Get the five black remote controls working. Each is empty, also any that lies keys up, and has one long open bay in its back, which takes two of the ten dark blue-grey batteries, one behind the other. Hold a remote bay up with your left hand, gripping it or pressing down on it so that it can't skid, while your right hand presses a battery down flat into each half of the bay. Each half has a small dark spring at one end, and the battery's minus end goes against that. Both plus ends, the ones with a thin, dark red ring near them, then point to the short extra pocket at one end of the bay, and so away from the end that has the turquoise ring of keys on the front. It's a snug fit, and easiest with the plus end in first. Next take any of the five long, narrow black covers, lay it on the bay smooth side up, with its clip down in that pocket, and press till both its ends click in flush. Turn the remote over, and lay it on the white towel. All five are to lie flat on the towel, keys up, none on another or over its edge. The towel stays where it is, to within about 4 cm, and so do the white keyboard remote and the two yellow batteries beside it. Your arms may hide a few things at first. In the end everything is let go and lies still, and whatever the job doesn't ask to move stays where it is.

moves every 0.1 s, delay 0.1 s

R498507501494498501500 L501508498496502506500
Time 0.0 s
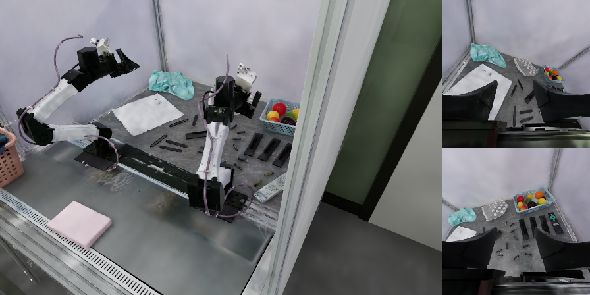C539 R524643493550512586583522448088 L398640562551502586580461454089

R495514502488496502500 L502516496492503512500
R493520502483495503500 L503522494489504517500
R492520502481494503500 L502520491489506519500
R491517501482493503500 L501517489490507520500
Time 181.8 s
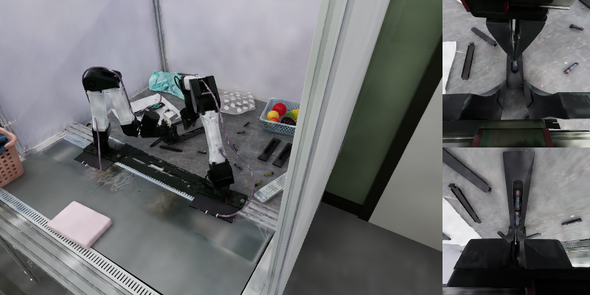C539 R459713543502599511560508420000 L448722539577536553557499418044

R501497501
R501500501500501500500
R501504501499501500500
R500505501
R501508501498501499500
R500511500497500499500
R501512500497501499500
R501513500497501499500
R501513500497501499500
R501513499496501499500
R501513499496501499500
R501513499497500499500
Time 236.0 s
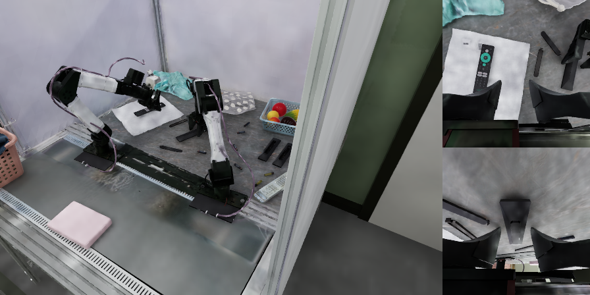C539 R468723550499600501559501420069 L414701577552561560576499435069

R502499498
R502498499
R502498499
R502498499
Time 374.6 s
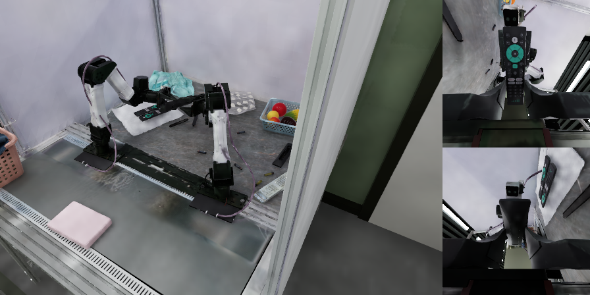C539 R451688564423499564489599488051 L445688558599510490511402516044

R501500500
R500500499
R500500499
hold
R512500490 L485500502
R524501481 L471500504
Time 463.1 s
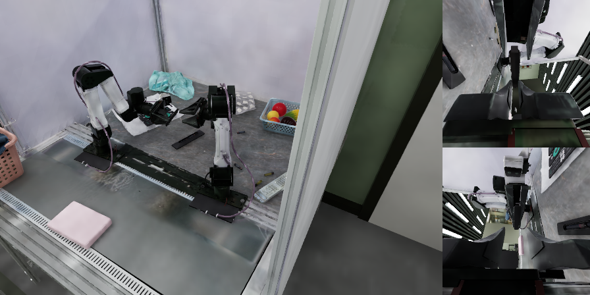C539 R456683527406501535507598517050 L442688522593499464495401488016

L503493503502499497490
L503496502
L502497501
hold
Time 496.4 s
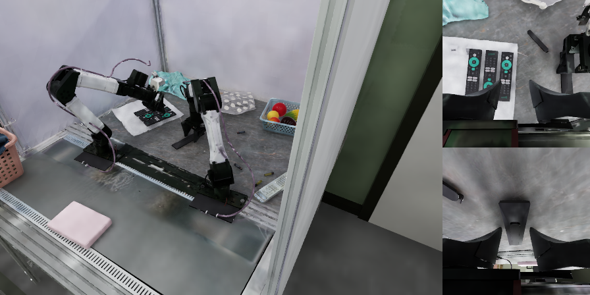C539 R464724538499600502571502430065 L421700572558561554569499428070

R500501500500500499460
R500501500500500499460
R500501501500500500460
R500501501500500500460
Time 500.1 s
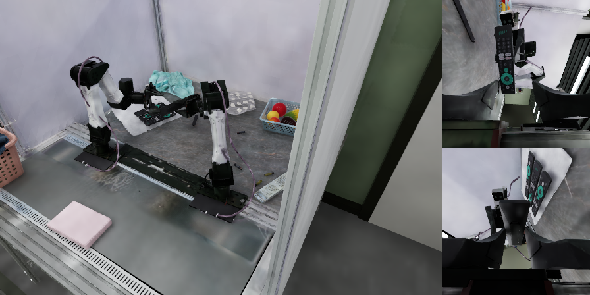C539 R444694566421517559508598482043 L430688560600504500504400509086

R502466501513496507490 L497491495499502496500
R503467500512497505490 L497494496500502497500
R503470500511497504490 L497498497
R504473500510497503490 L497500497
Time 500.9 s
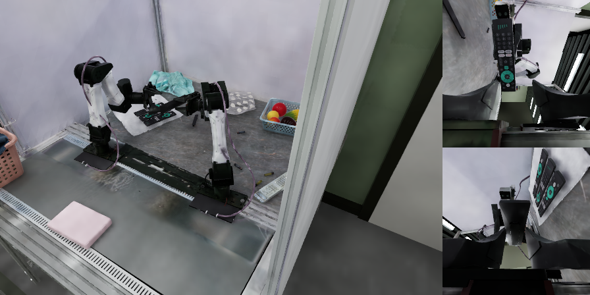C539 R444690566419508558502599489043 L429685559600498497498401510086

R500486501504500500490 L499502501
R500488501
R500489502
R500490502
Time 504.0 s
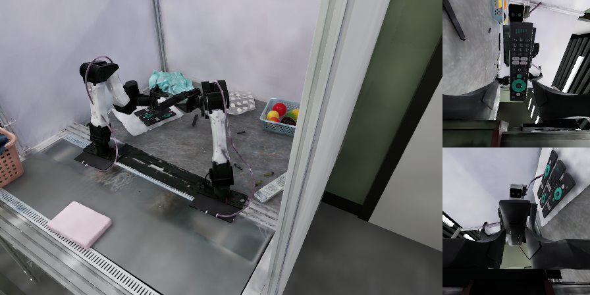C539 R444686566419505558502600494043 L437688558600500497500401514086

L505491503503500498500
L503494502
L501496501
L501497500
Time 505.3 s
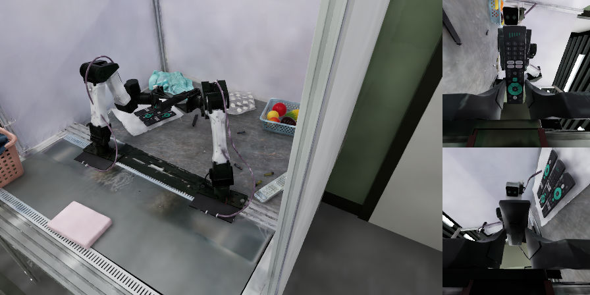C539 R444686566419505558502600494043 L439686559600498497499401511046

L500499499500500500460
L500499499500500500460
L500500499500500500460
R500501500500500500519 L500499499
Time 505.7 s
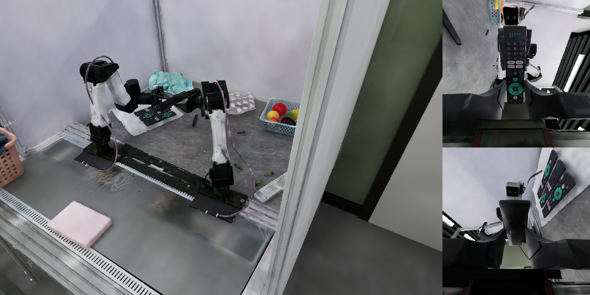C539 R444686566419505558501600494043 L439686559600498497499401511044

R500501500500500500519
R499501500500500500518
hold
hold
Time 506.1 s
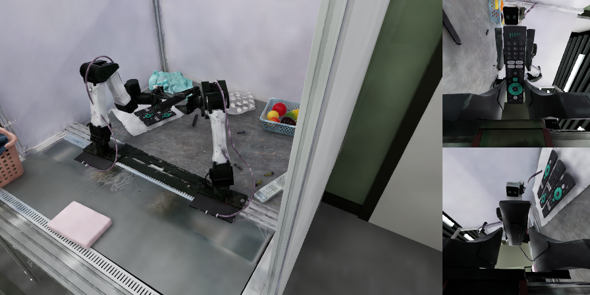C539 R444686566419505558501600494061 L439686559600498497499401511044

hold
hold
R512500492 L487502502
R525500483 L475503503
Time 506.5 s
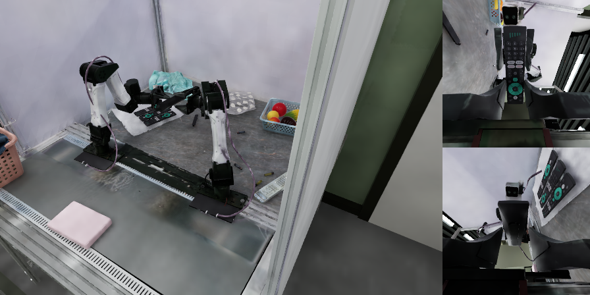C539 R444686566419505558501600494061 L439686559600498497498401511044

R526500482 L473504503
R533495478500499498500 L472505504503501503490
R533484475503498497500 L476506501506504506490
R528481474503497496500 L480506500507505507490
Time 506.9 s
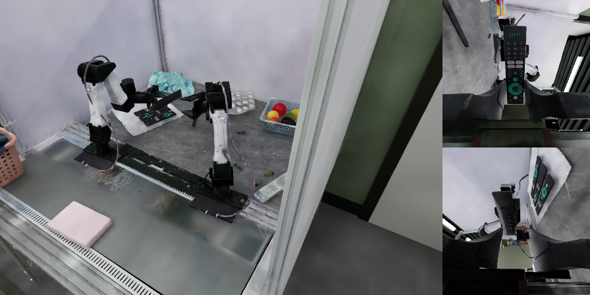C539 R452691564421508560502599488061 L433686563600499501499401511044

R532487473500497492500 L482509504508506509490
R534496474496497488500 L484512508508505510490
R537506472493497485500 L484516509506506511490
R540510470490497484500 L483517507506506511490
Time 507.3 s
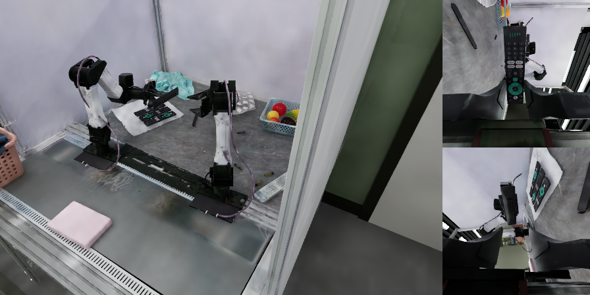C539 R464686559422512561510599492061 L428686566600507499507400498044

R539513468489497484500 L482518505505506511490
R537513468489496484500 L482518502505506511490
R537508469490496484500 L482518501505506510490
R538504468491496484500 L482519503505505511490
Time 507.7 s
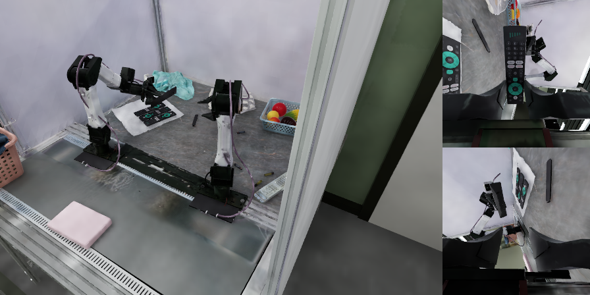C539 R478691553427530561525595483061 L424687571598519498518403486044

R537503468491496485500 L483521505503505511490
R537503467491497485500 L482521506503504511490
R538504467490497484500 L482519506504504510490
R537504467490498484500 L483517506504504510490
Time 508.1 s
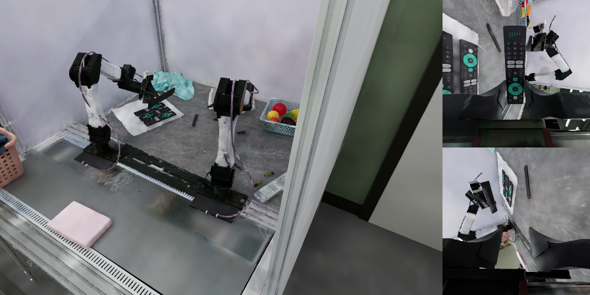C539 R491693548432545558540589477061 L420691574595531497529408475044

R538503467490498484500 L483515508505504509490
R538504466490498484500 L484514510505504509490
R537504466490498484500 L484514510504503509490
R538505467490498484527 L484514510504503509490
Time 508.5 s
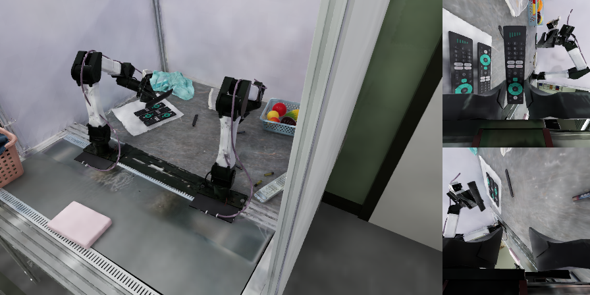C539 R505695542442560555554579471061 L416693578591541498538414465044

R538505467489498485527 L484514511504503509490
R538505469489498485520 L484514511504503509490
R539506469488499485500 L484515512505502509490
R539509469488499486500 L484515512505502509490
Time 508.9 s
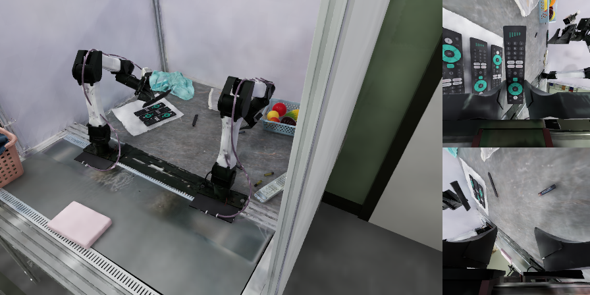C539 R518696536454572552567567467087 L411695583586551500546423455044

R537511468487499487500 L484514512505502509490
R538511468487500487500 L484513514505502509490
R539509469487500486500 L484514515505503509490
R538508470488500486500 L484515514504503508490
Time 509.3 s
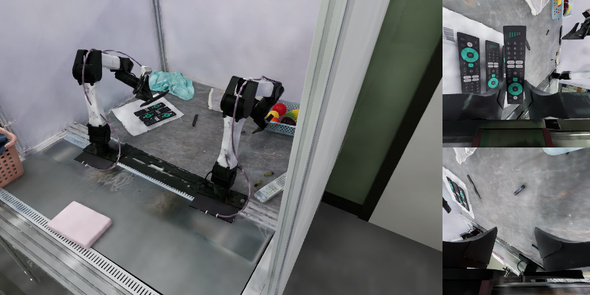C539 R531700530466582546576553461087 L407697587580559505552433447044

R539507471488500486500 L484515514505503509490
R540508470488500486500 L484515513505502509490
R539507471488500487500 L484514513505502509490
R540507471488500486500 L484514515506502509490
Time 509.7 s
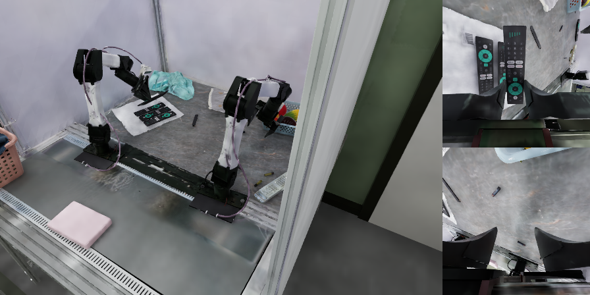C539 R543702525479589541582539458087 L404699591575566508557443440044

R540507471489500486500 L484514516506502509490
R539506472489500486500 L484514517506502509490
R541506473489500486500 L484515518507502509490
R544506475490501485500 L484515520508502509490
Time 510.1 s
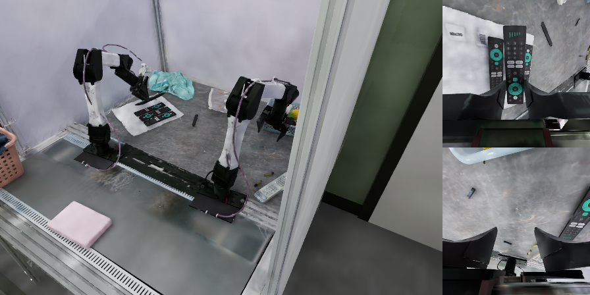C539 R557704517495594533586520454087 L399701595567573513561456434044

R544506477491501484500 L484515520508502509490
R545505476491501485500 L484515522509503509490
R543505477492500486500 L484515523510503509490
R538506479492500488500 L485515523509503509490
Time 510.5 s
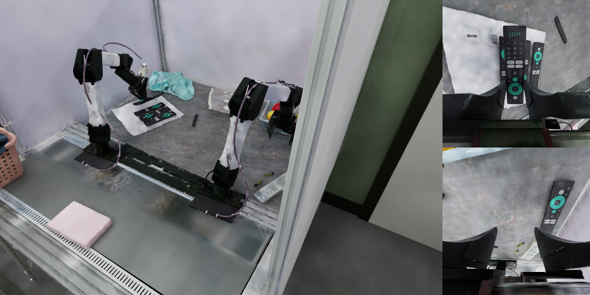C539 R570707511510596526588504452087 L395703599559578519563469429044

R532506482494500492500 L484515524510502509490
R526505485496500495500 L484515523509502509490
R521504488 L485515522509502509490
R514501491 L488515516506502506490
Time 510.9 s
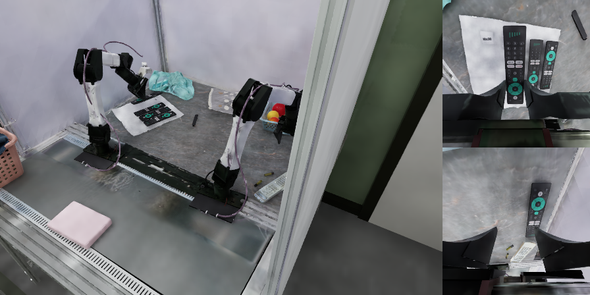C539 R579709507518596521588494452087 L392704604552581526564483425044

R511499493 L490515513504502505490
R509499494 L491516511503502505490
R509499494 L491517509502501505490
R509501493 L491518509502501504490
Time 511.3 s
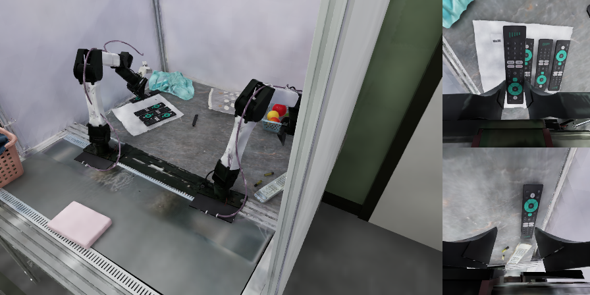C539 R583710505519596521588493453087 L389704608547582532564493423044

R508501492 L492518508502501504490
R507501493 L492519507501501504490
R506500494 L493520504500501503490
R503499496 L495520502
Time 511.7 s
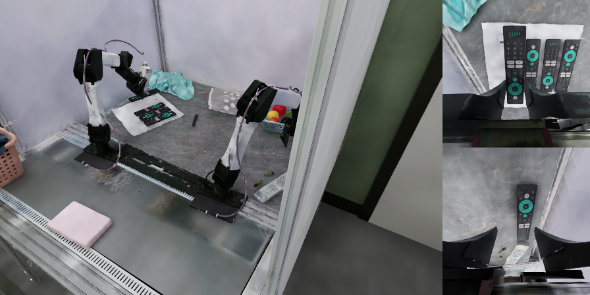C539 R586711503520596520588492453087 L387703611544582536563500423044

R501498497 L496521499497501501490
R499497498 L498520498497501500490
R499497497 L498520498496501500490
R499497498 L498519497496500499490
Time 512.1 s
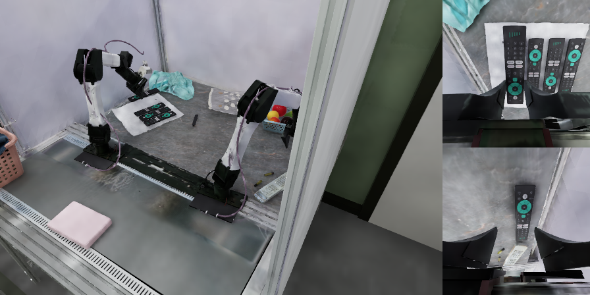C539 R587712503520596520588492453087 L387704612543582537563503422044

R498498497 L499517497496500499490
R497500497 L499511498
R495501497499500503500 L500503500
R496502497 L501498502
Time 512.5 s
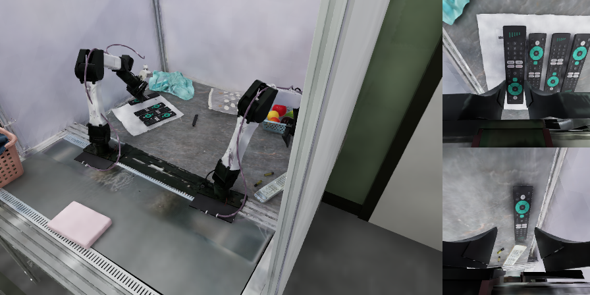C539 R588711503520596520588492452087 L386709611542584534563500422044

R497501499 L502497501
L502497500
L502497500
L501498500
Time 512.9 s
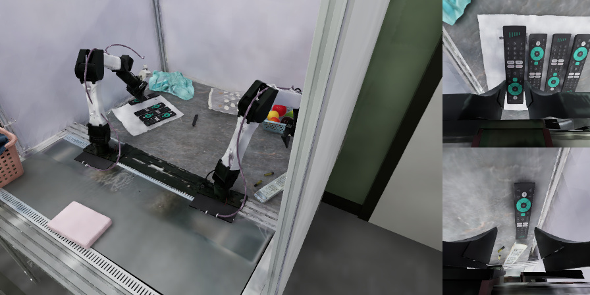C539 R587711502518596520588493452087 L386709611543584534563500422044

L501498500
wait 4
R502509500 L500507500
R503516500 L499513500
R504521499 L499518499
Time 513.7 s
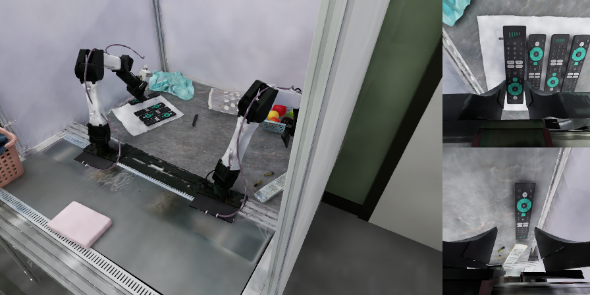C539 R587711502518596520588493452087 L386709611543583534563499422044

R503520498 L499519498
R500520496 L499519498
R499519496 L499517499499500501490
R499518497 L499516499
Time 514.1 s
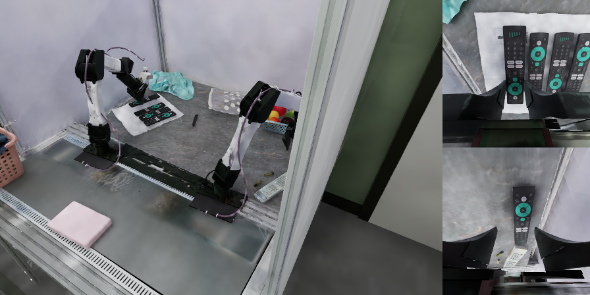C539 R588715503519596520588493453087 L386712611543583535563500422044

R499518497500499500500 L499516499
R499515497 L499514498
R498515496 L499514498
R498515496 L499515497
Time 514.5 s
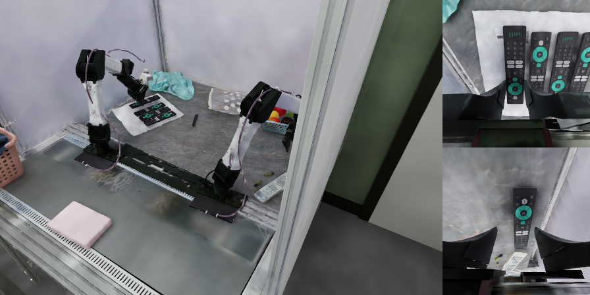C539 R589718503519596521588493453087 L386715611543583535563500422044

R497516496 L499515498
R496514496 L499514497
R496512496 L499511497
R496509496 L499509497
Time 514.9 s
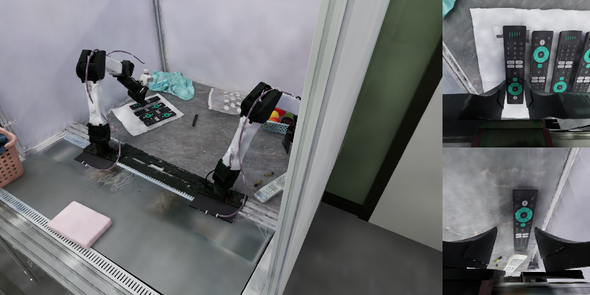C539 R589720503519596521588493454087 L386716611543583535563500422044

R496508496 L499508497
R496509496 L499508497
R496509496 L499508497
R496507496 L499506498
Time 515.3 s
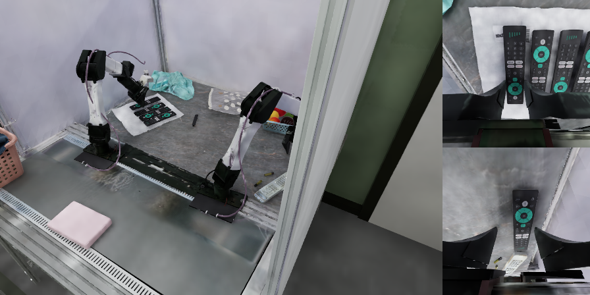C539 R589721503519596521588493454087 L386717611543583535563500422044

R498504498 L499503499
hold
hold
hold
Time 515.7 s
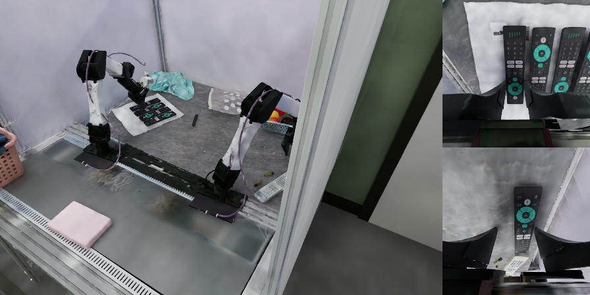C539 R588722502518596521588493453087 L386719611543584534563499422044

hold
hold
R499500499500500501460 L499499500500500501514
R499500499500500501460 L499499500501500501508
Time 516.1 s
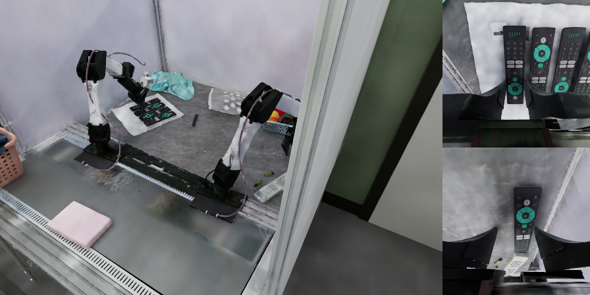C539 R588722502519596521588493453083 L386719611543584534563499422044

R499500499500500501460 L500499500500500501508
R499500500499500501460
R499500500499500501460
R499500500499500500460
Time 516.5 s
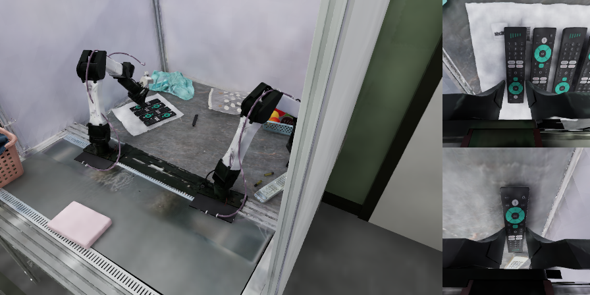C539 R588722502519596521588493453043 L386719611543584534563500422052

R499500500499500500460
R499500500499500500460
R497485503502500497490 L500490500502500499500
R496470507504500494490 L500481502505500499500
R490461510507501494490 L500473503508500499500
R483452515511502495490 L501464504510500498500
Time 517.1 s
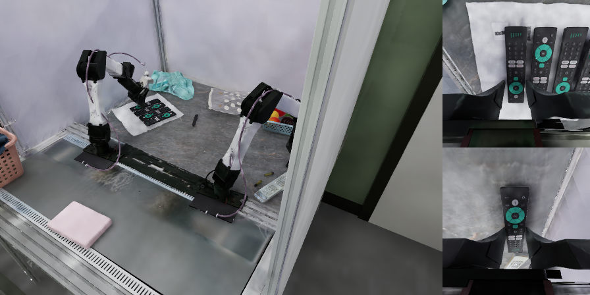C539 R588722502518596521588493453043 L386719611542584535563500422052

R474453520514503500490 L501460504511500498500
R468459522516504505490 L502461503511500498500
R460471523516505512490 L510467493506499495500
R454479522516505516490 L518471484500497491500
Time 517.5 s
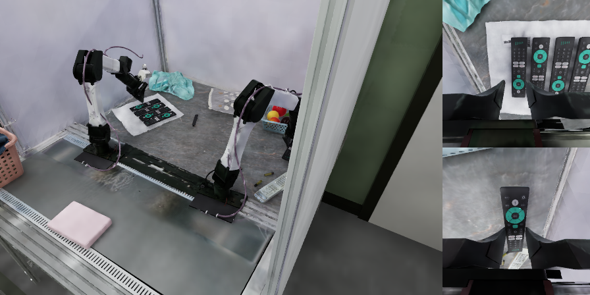C539 R582711506519593530587498451043 L386708613543579543563508423052

R453481522516505517490 L527478473494496487500
R453480522517505517490 L537484464489495483500
R463478520515504513490 L535489465488496483500
R464477520515504513490 L537490463486495482500
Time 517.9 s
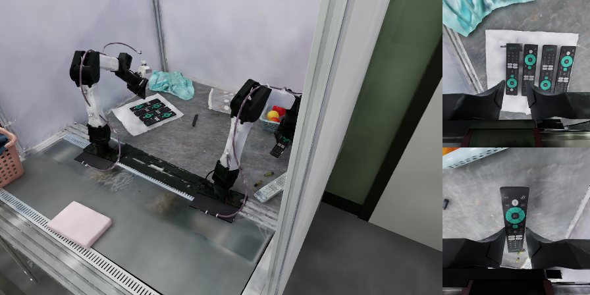C539 R571710511505592539583518448043 L391702608548576544566501425052

R464477521516504513490 L537489463486495481500
R466479519514503512490 L534489466487496483500
R464478520515503512490 L537487464487496482500
R465476523516503512490 L538486464486495481500
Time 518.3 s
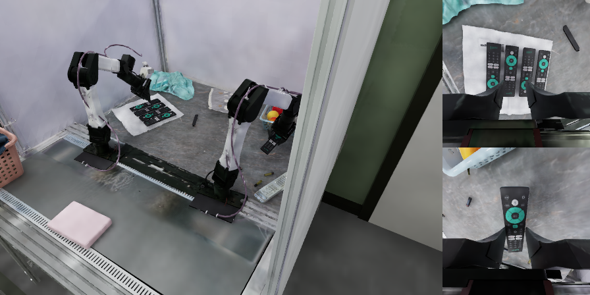C539 R562708514494588547578534447043 L400702599555574538569484429052

R468478521515503511490 L534488467488495482500
R468476523516503511490 L536486467488495481500
R468476524518503512490 L538483469489495480500
R471477522517503510490 L535483474490496481500
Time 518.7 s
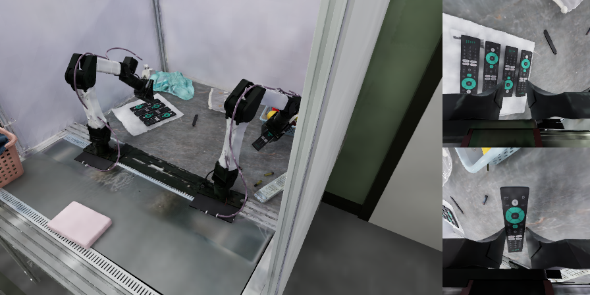C539 R552707518485583554570547447043 L408701589563571531570467437052

R468475523517503511490 L538482472490496480500
R468474525518503512490 L539481471489495480500
R471474524517503510490 L535483473490496482500
R469474524518503511490 L537481472490496481534
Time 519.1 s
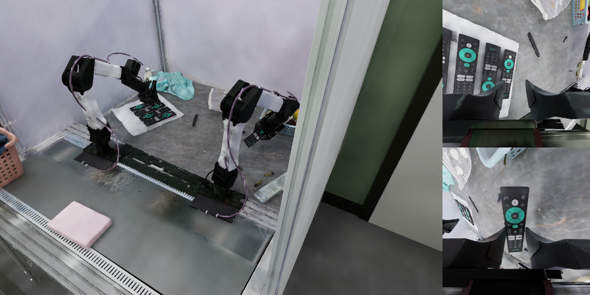C539 R545705521479576561562559448043 L415700581569566528568453444052

R468473525519503512490 L538479473489495479534
R472474523518502511490 L534482475490495481525
R470472524519502512490 L536480473490495480500
R470471525519503512490 L537478473490495480500
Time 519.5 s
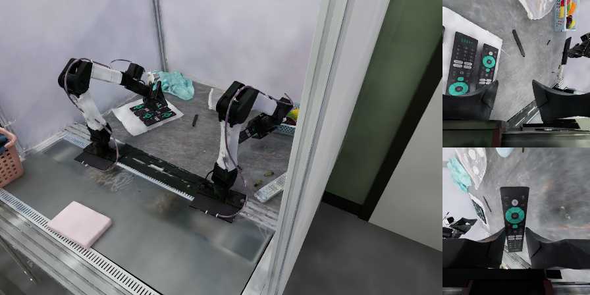C539 R535704525472566570551572452043 L425699571577559524563436455085

R472472522518502511490 L534478477491495481500
R470470523519502511490 L535477475490495480500
R471468524520502512490 L536477476490494480500
R473470521519502510490 L532479479491494482500
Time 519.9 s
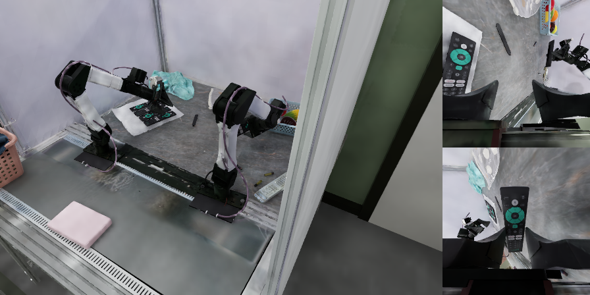C539 R526702530468556576539581457043 L435697562584551521555424465085

R471468522520502511490 L533478478491493481500
R471466524521502511490 L534475480491491480500
R474467521520502510490 L530477482492492481500
R472465522521502511490 L532475480491492480500
